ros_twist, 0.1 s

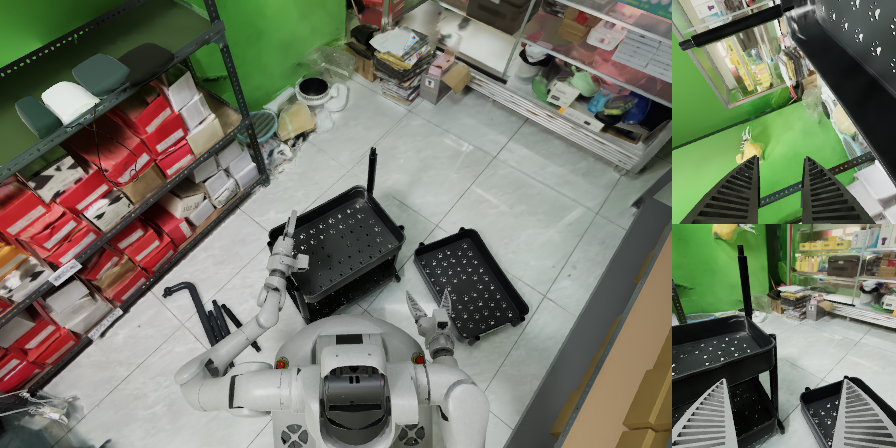R 338 -267 529, 93 -1 -38, -2 -100 0, 119. L 653 196 546, 99 -16 -5, 2 39 -92, 46. Camera -138 21 1786, 52 1 -85, -3 -100 -3

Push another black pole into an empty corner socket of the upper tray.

right_twist: {linear: {x: 0.000, y: 0.000, z: 0.000}, angular: {x: 0.00, y: 0.00, z: 0.00}}
right_gripper: {position: 0.119}
left_twist: {linear: {x: -0.129, y: 0.221, z: -0.067}, angular: {x: -0.92, y: 0.09, z: 0.63}}
left_gripper: {position: 0.048}
